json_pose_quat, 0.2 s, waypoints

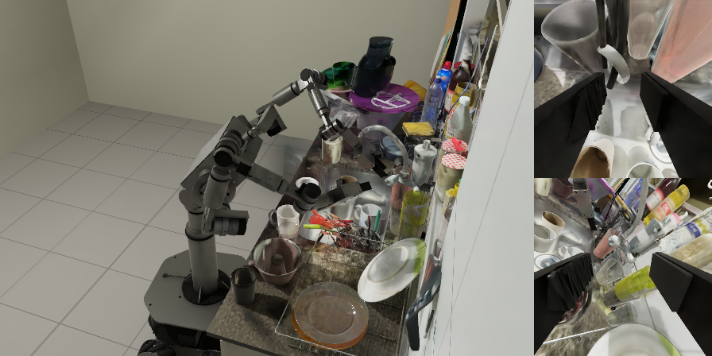R 724 -235 263, 59 77 -25, 65 -27 71, 65. L 819 156 103, 69 8 -71, 4 -100 -7, 38. Base. Head -2 42. Camera 686 -1621 1236, -17 81 -56, 98 21 0
{"right": {"position": [0.724, -0.235, 0.263], "rotation": [0.028, -0.507, -0.605, -0.613], "gripper": 0.065}, "left": {"position": [0.819, 0.156, 0.103], "rotation": [0.041, -0.926, -0.007, -0.375], "gripper": 0.038}, "base": [0.000, 0.000, 0.000], "head": [-0.036, 0.735]}

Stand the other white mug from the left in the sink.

{"right": {"gripper": 0.064}, "left": {"position": [0.814, 0.182, 0.130], "rotation": [0.024, -0.913, -0.020, -0.407]}, "head": [-0.035, 0.734]}
